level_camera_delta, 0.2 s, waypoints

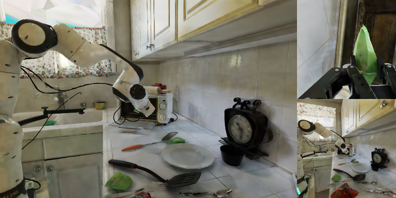R -48 222 1032, 0 43 90, 1 -90 43, 33. Camera 350, 0 15 99, 100 2 0

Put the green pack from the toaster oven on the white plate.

R487497491502495499501
